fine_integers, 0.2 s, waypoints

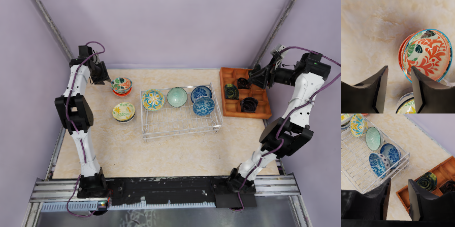R 383 -364 338, 59 74 -32, 78 -63 -2, 30. L 549 332 126, 54 -10 -84, 22 -94 25, 34. Camera -137 7 924, 51 -3 -86, -3 -100 2
38255,-36410,33762,-19934,-9324,-14186,2998,54903,33214,12638,28135,4177,8015,3445

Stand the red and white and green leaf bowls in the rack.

38258,-36405,33759,-19931,-9322,-14173,3036,55734,32602,11050,27937,4260,7784,3482
